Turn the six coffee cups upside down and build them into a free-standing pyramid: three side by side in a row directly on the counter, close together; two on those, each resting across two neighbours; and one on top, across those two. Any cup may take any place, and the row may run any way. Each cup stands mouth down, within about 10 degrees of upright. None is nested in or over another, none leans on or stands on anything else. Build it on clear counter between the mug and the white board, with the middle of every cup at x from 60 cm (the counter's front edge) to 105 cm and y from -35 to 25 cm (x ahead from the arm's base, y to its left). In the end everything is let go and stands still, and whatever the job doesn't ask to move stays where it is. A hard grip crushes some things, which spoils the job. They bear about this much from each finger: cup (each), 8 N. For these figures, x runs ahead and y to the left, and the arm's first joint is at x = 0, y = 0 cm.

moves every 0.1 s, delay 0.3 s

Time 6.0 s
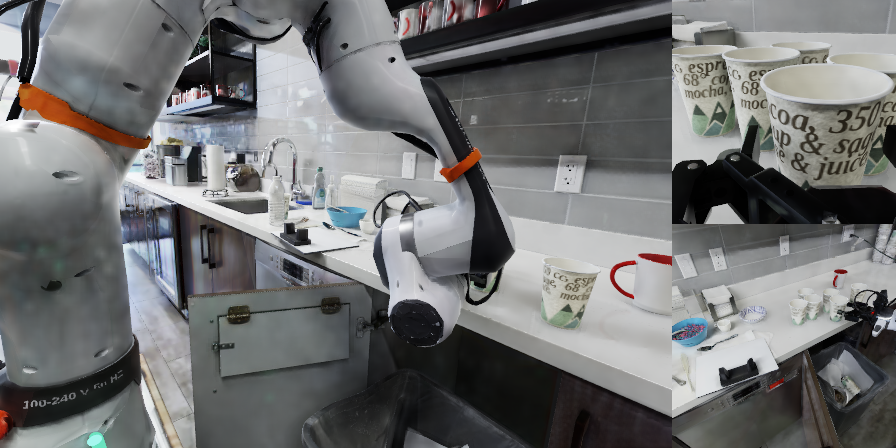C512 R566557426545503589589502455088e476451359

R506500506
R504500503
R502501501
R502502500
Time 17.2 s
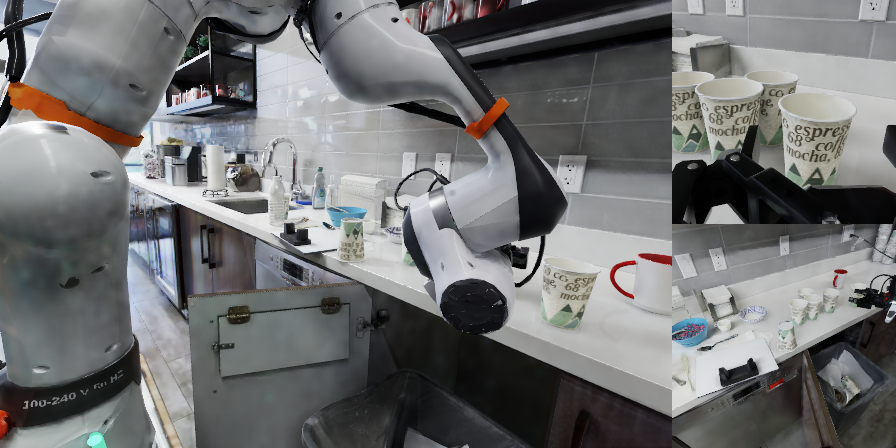C512 R574544414542502591591497458088e472448360

R503501499500501503500
R502499499
hold
R499498500
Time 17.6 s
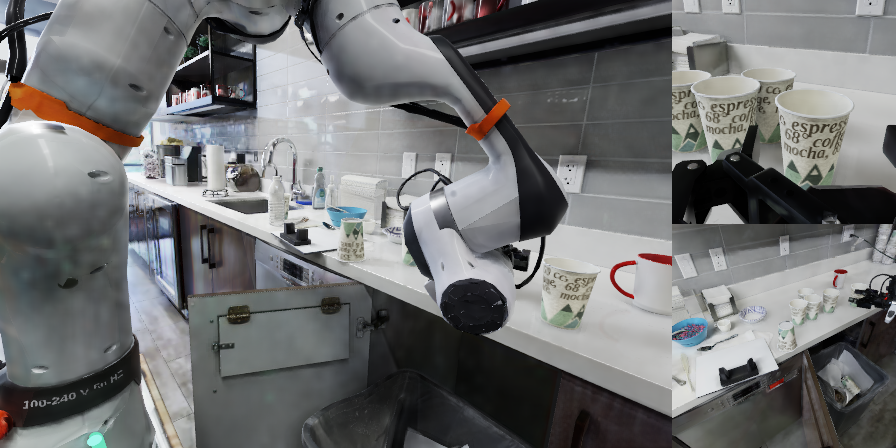C512 R575545414543503590590499457088e473448360

R498498500
R497498500
R497499500
R497499500
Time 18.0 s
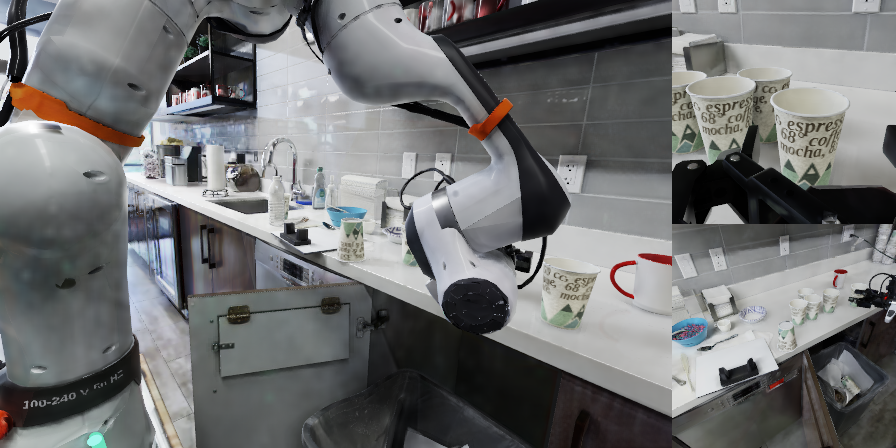C512 R576545414543504590590500457088e473448359

R497500500
R497500500
R497501500
R497501500
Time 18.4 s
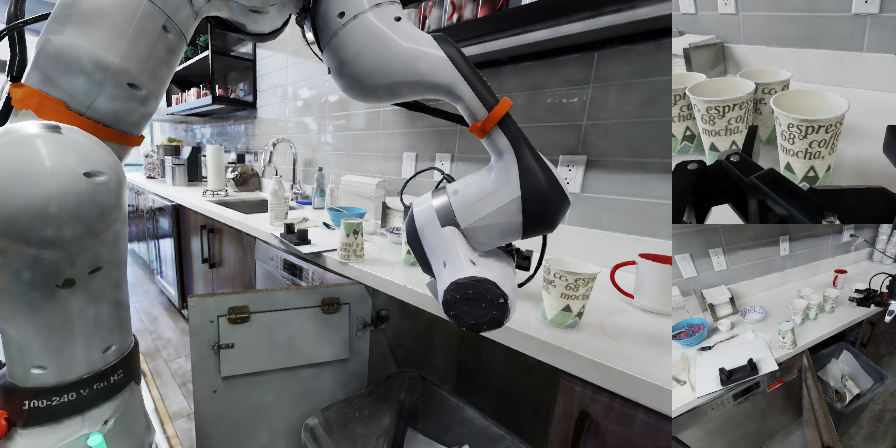C512 R576544414543503590590500457088e473448359

R497501500
R497501499
R498500499
R498500499
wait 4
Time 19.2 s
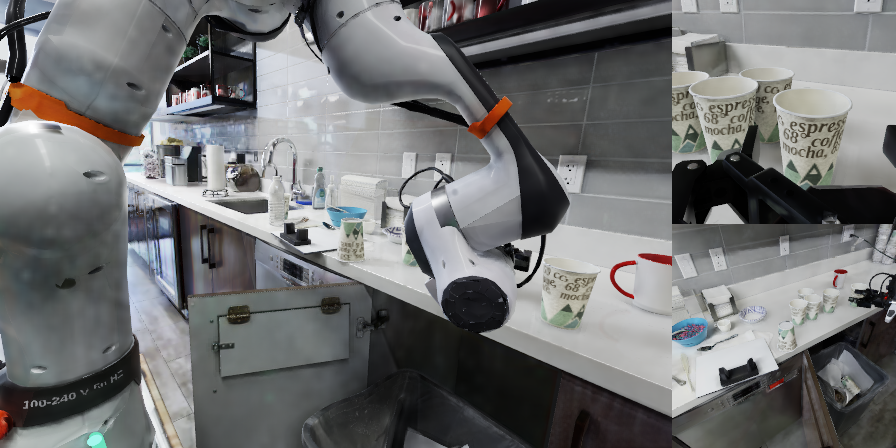C512 R576545414543504590590500457088e473448359

hold
R504506504500501500500
R507511508499502500500
R512520516499503500500
R519527525499504500500
R525532534500505499500
R530535541499505499500
R532534544499504499500
R533532545499503498500
